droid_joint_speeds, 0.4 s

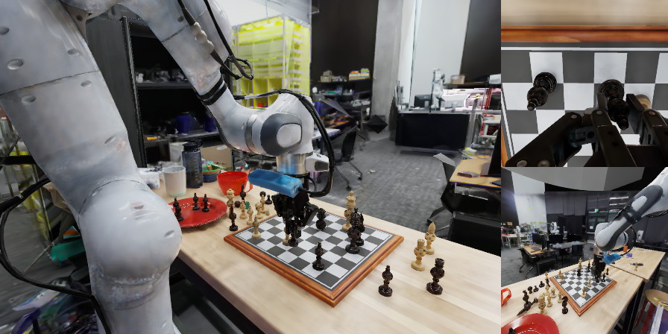R joints -5 -16 6 -155 3 140 -1, 398 5 86, 0 0 -100, 0 100 0, 21. Camera -100 -405 431, 64 73 -26, 75 -66 -3

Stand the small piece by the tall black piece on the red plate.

[0.31, -0.08, 0.26, 0.26, 0.11, -0.31, 0.14, 1.00]
